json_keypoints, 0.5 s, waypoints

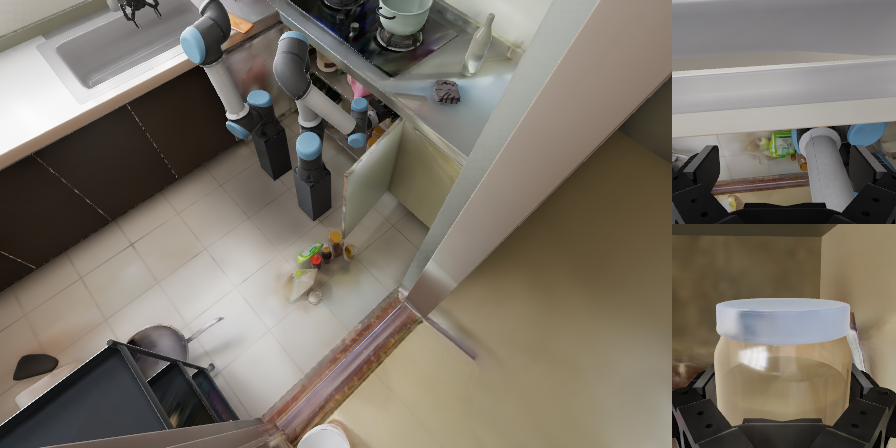R 494 -284 157, 99 -10 2, -10 -100 -1, 77. L -247 527 496, 5 -46 -89, 100 -4 8, 85. Camera -623 -1073 1486, 30 33 -89, 75 -66 0
{"right": {"points": [374.5, -271.9, 155.1, 498.6, -235.5, 157.6, 489.1, -332.0, 156.6]}, "left": {"points": [-252.7, 581.6, 602.5, -194.4, 525.0, 499.8, -299.0, 528.9, 491.9]}}

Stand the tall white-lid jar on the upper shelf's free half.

{"right": {"points": [382.2, -282.9, 150.9, 505.3, -276.1, 150.8, 495.4, -331.9, 150.8]}, "left": {"points": [-251.9, 582.4, 602.9, -193.7, 525.5, 500.3, -298.3, 529.4, 492.5]}}
